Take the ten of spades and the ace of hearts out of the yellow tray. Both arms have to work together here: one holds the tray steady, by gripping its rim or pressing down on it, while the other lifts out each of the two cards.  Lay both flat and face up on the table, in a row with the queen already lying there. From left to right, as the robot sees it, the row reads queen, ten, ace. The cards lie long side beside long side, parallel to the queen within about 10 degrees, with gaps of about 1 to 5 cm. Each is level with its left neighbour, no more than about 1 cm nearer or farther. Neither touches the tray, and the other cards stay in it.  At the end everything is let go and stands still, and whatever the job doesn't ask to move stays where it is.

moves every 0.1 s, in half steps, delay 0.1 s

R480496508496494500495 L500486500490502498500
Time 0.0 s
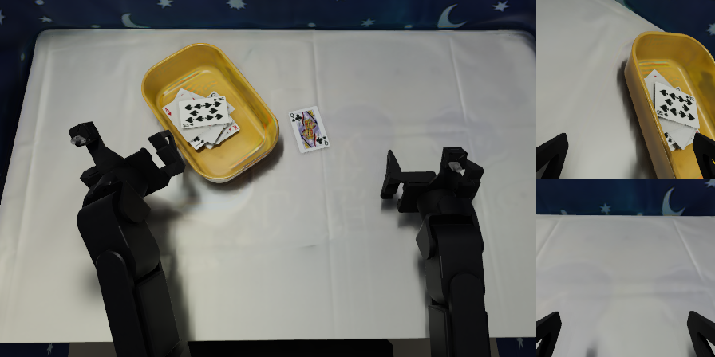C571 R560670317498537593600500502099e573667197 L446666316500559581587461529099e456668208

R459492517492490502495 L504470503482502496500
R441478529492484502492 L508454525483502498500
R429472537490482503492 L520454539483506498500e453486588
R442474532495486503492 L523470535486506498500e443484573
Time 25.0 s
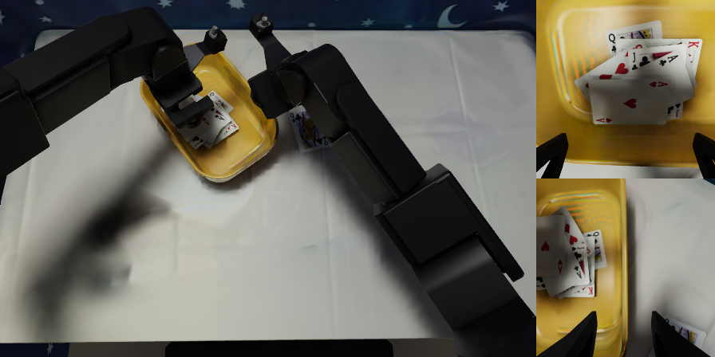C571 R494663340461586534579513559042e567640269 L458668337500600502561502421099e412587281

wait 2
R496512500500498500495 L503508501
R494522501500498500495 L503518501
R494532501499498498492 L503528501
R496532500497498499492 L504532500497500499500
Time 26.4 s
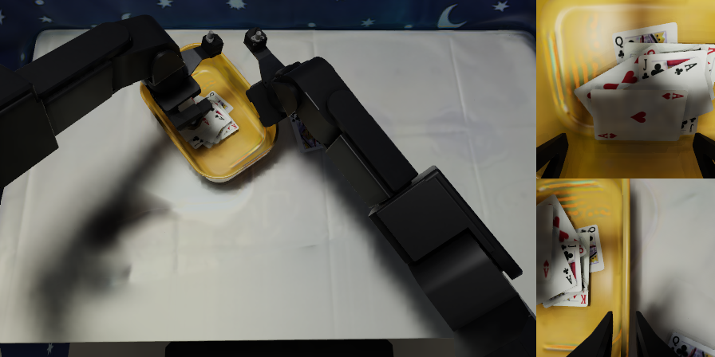C571 R492673341460586533578513561017e566640269 L457674339502600502563500422099e414590282

R498500501500500500495 L517518493
R498500501500500500494 L515514494
R500500500500500500495 L515514494
R501498502500500500495 L514514493
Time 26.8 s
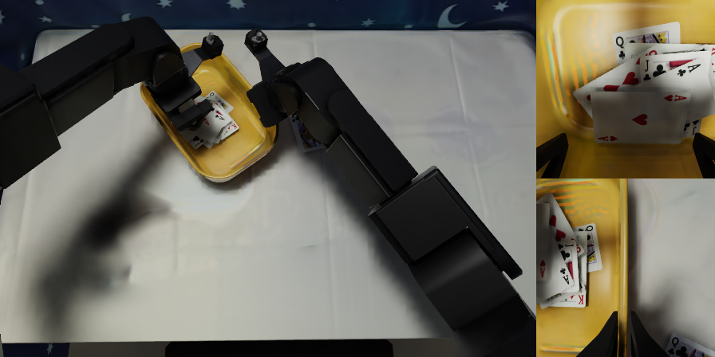C571 R492673341460586533578513561006e566640269 L457675339502600502563500423099e415591282

R500498500500500500496 L517514493
L514510493
L505504497
R498498501502500499506
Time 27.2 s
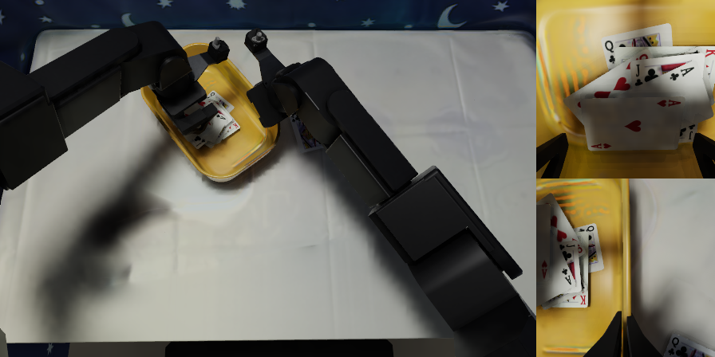C571 R492673341460586533578513561003e566640269 L459676338502600501562500422099e416592283

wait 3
L500508500
L502514499
L501512497
L505512497500498500500
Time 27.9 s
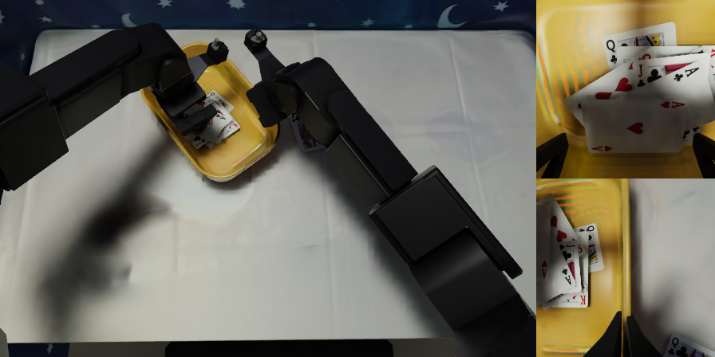C571 R492673341461586533578513561003e566640269 L459678338502600501562500422099e416592282

L506512499
L507512496
L505512497
L504510500
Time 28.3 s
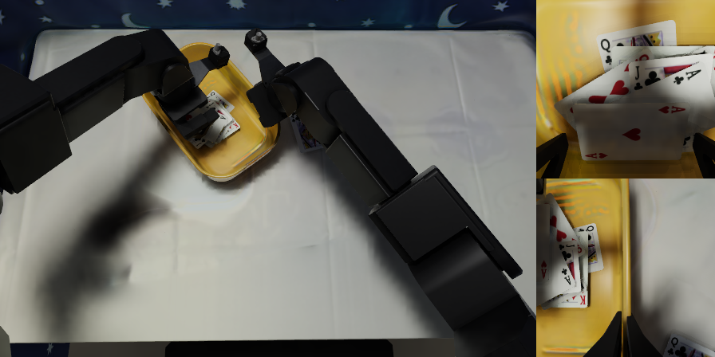C571 R493673341461586533578512561003e566640269 L459680337502600502563500422099e416594282

L503508501
L504506500
L503504501
L504502500
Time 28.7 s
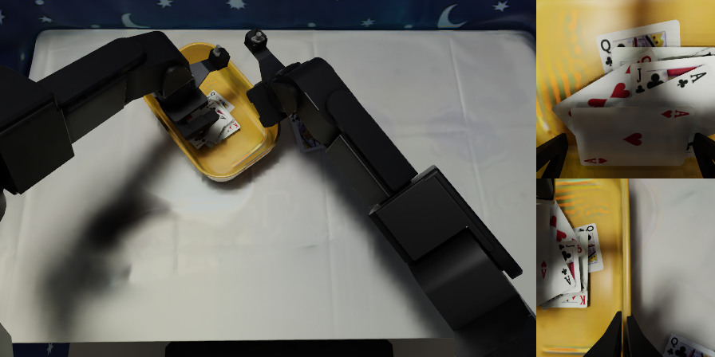C571 R493673341461586533578512561003e566640269 L459681338502600502563500422099e417594283

hold
L504502500
L504502500
hold
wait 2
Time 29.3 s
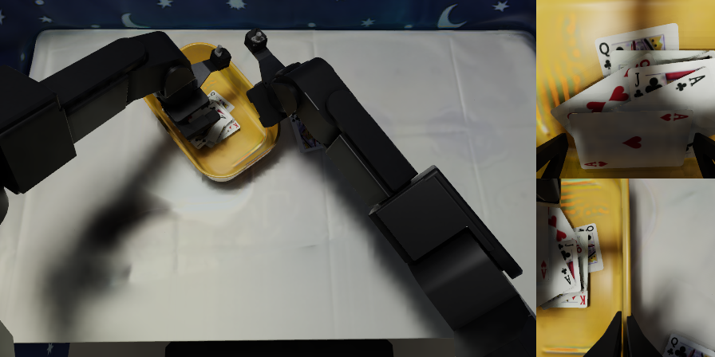C571 R493673341461586533578512561003e566640269 L459681338502600502563500422099e417594283

hold
L500500500500500500495
L500500500500500500495
L500500500500500500492
L500500500500500500492
L500500500500500500492
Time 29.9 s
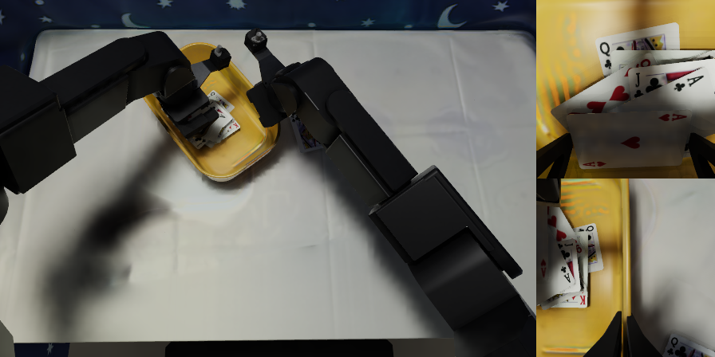C571 R493673341461586533578512561003e566640269 L459681338502600502563500422090e417594283

L500500500500500500492
L500500500500500500492
L500500500500500500492
L500500500500500500495
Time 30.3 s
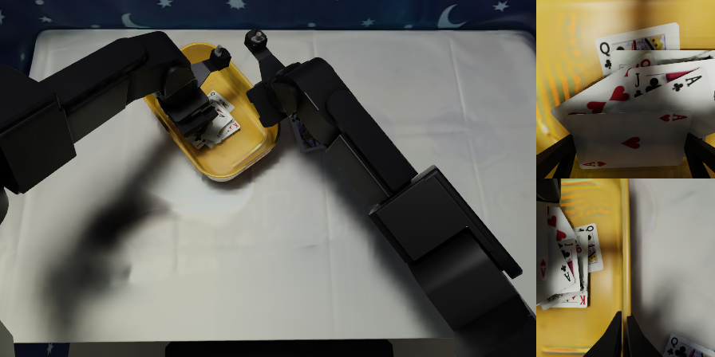C571 R493673341461586533578512561003e566640269 L459681338502600502563500422085e417594283

L500500500500500500506
hold
hold
L502490499
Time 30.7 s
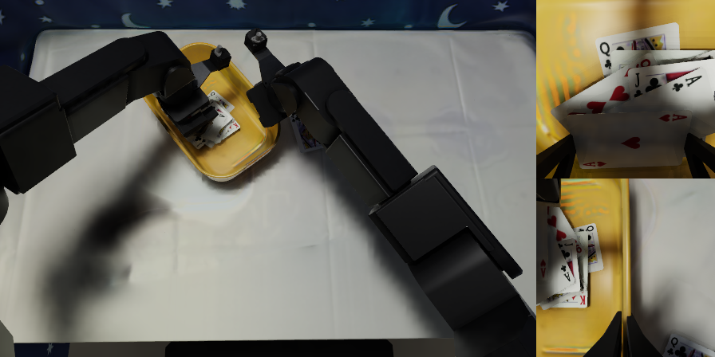C571 R493673341461586533578512561003e566640269 L459681338502600502563500422085e417594283

L500482500
L500460500
L501438502
L497418508
L489412510
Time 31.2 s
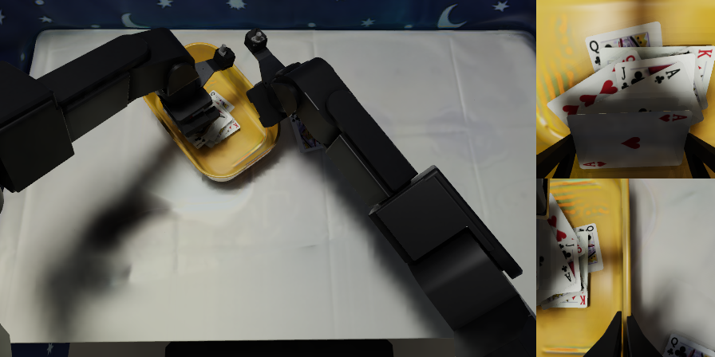C571 R493673341461586533578512561003e566640269 L461676336500600500562500421085e416592283

R500500500498500501514 L490442507
R500500500498500501511 L494470505
R500500500500500500507 L495486503
L494488501
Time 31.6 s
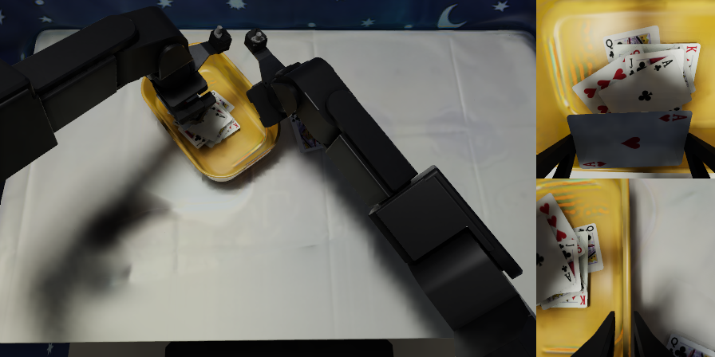C571 R493673341461586533578512561014e566640269 L460669337500600501562501421085e414587282

L494488501
L494488501
R510472497500500500520 L492490502
R521442496500500500520 L493492504
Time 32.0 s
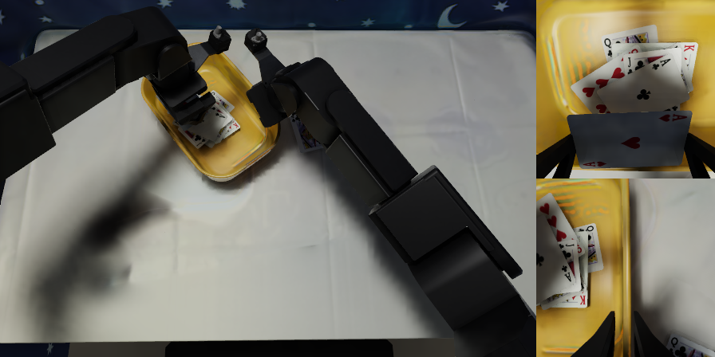C571 R493673341462587532578512561018e566639269 L460668337501600501562500422085e413587282

R518432500504500503512 L497494504
R541448519504504498500 L511486499500502500500
R560462529499508494500 L521480493500506500500
R578470538497510490500e546460523 L529478491500508500500
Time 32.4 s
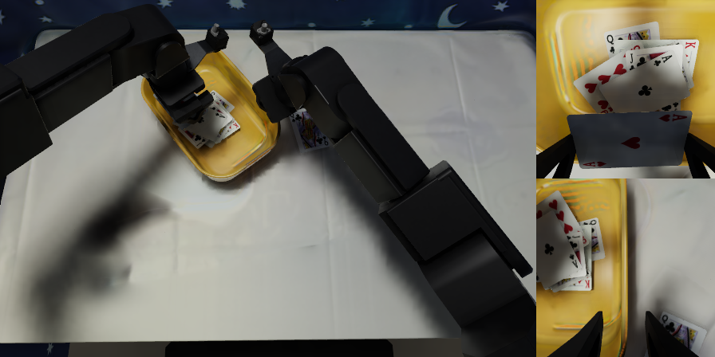C571 R497666340464588530579511561032e570638270 L460667337501600501562500422085e413587282

R556476529499508494500e540464520 L524484494
R560480529499508489500 L541494488500508500500
R559492521494506489500 L563500478500512500500e531490516
R569492529494508489500 L584500470500518500500e542490521
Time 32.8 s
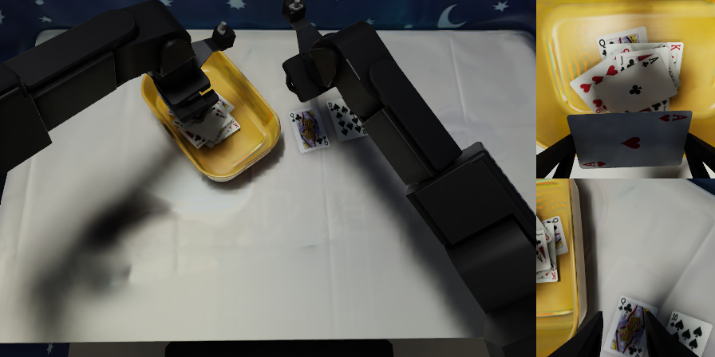C571 R509662345470590530582509556032e577632273 L463664335501600501561500421085e413585282

R562492528496508493500 L567500477499516503500
R565490529496508493500e536456517 L561506475498514501500
R566492527493508490500e537452519 L559508474499510503500
R588486540496510484500 L574508468499514503500
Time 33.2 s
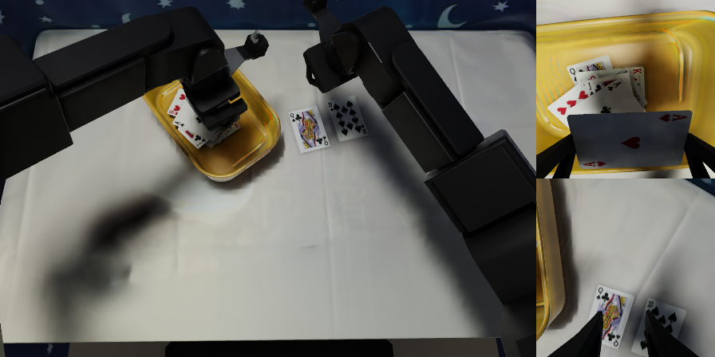C571 R519661348475593527584508553032e581627275 L474663332501600501555500417085e419584285

R562490528497508490500 L564508471498516501500
R557494522494508492500 L559510471498514501500
R565492525494506492500e525454514 L558512472497512504500e547492516
R582484536494510489500e532442517 L575510466497516504500e560490520
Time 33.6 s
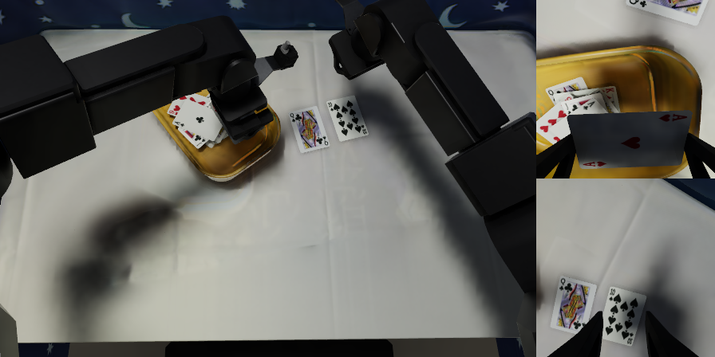C571 R529660352482595525586503550032e585622277 L484662329501600501551500414085e423584287

R577484532498510488500 L563504474499514503500
R534496514498506496500 L560502476501512502500
R506504499 L563502474501512502500
R501504497e505480506 L580504467499516503500
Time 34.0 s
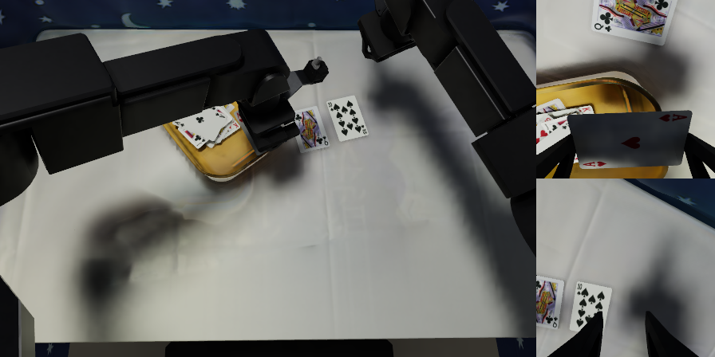C571 R540657357487596524589500546032e590614279 L493664324500600500546500411085e431583289

R502504499e508476507 L588508461499518503500
R512496505501500493500 L581514465499516503500e574498511
R514488509 L570518466499514503500e570498509
R505492506 L566530470500514504500
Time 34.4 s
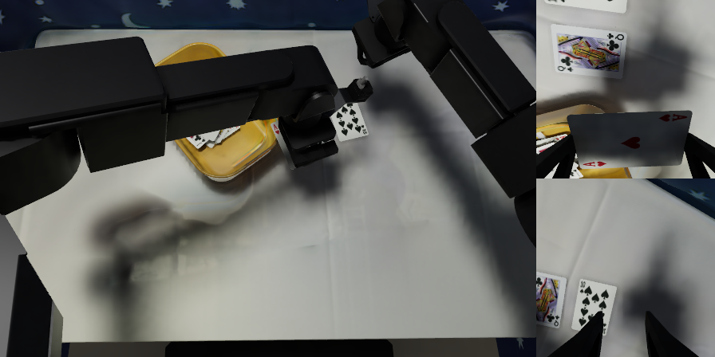C571 R539659356488597522588500547032e590612280 L508664318499600499538500407085e442584291

R505498504e508476507 L563536478501514502500
R504502500e510472506 L557544479499512503500
R512500501 L535540482500508504500
R499504498 L528536485500506504500
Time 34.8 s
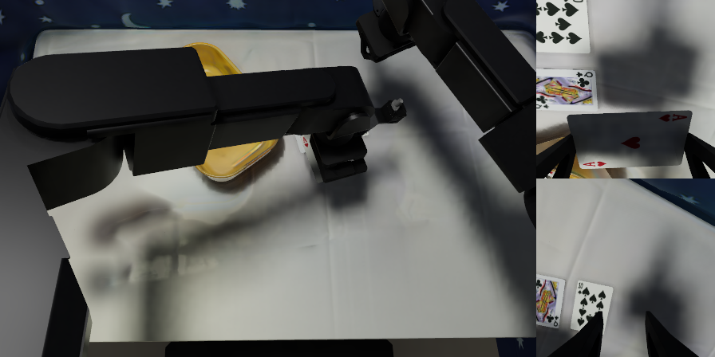C571 R540657357488597523589500546032e591609281 L520669313498600499529499404085e453586292

R491506496 L526532489499506503500
R493506495 L529536487501506502500
R495504496e505478506 L527534483499508503500
R495502498e505474506 L522528486499506503500
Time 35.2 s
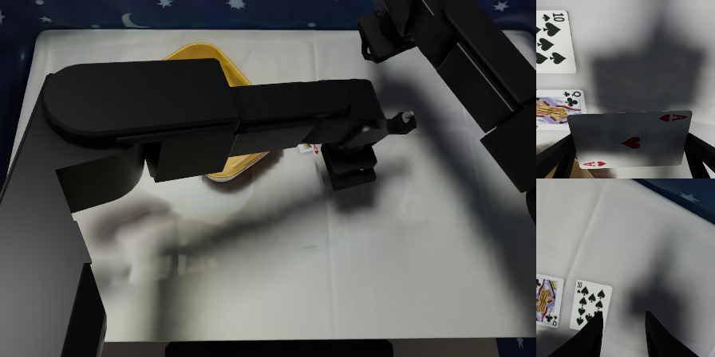C571 R540658357487597522589502546032e591608281 L525673312498600499526500403085e458589292

R509494504 L519524493
R505492504 L515524490501504502500
L517524489499506503500
L519524488499506503500
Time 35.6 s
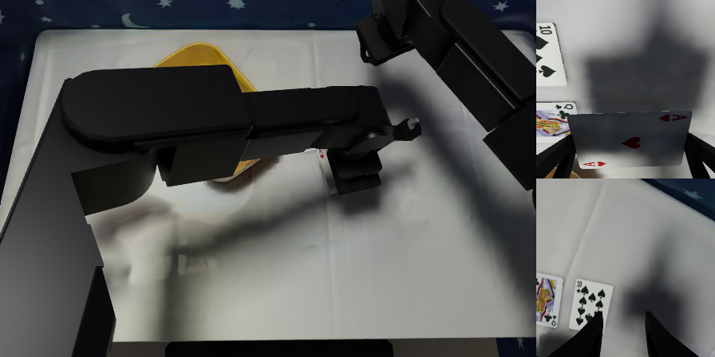C571 R540659356489597522589500546032e591606282 L527675311498600499525500403085e461590291

Re505478504 L519522488
Re505480504 L512518489
R504500500 L509514491
R496504497 L508512494
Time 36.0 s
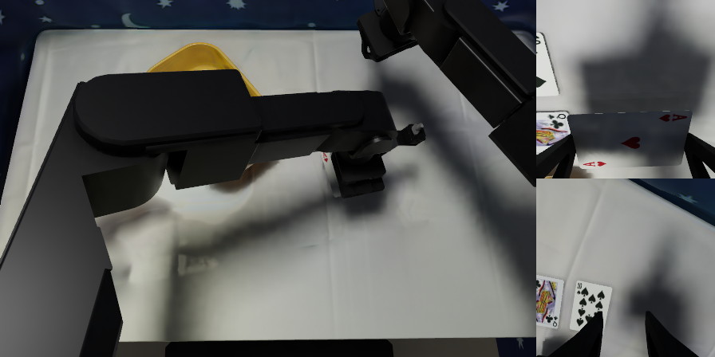C571 R540657357488597523589500546032e592603283 L528677310497600498523499403085e463591291

R495506496 L508512494
R495506496 L508512494
R495506496 L508512494
R496504497 L507510492
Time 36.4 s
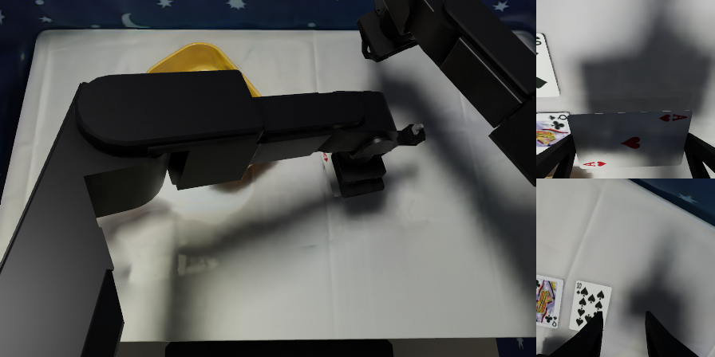C571 R540658357488597523589500546032e592603283 L529677310497600499523500403085e464592291

L503506496
hold
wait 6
L505510497498502501500
L510520497496504502500
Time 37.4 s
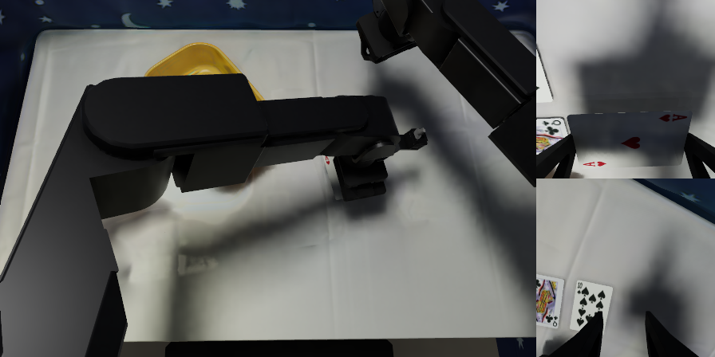C571 R540658357488597522589500546032e592603283 L529678309496600499522499402085e465592291

L510520497
L506516499498500501500
L502512504
L504514503498500501500
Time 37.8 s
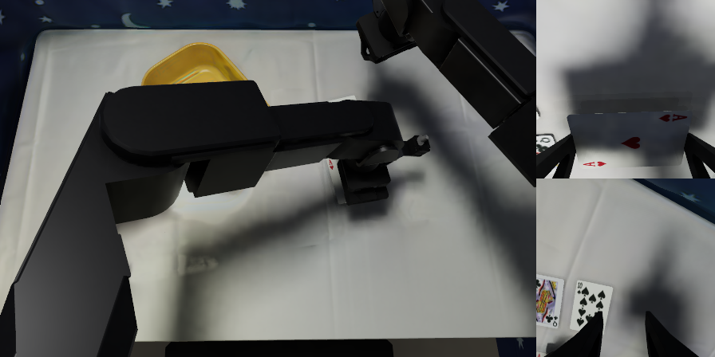C571 R540658357488597522589500546032e592603283 L531682309496600497520498402085e468595290

L505514497496502500500
L504510498
L501508502
L499506503
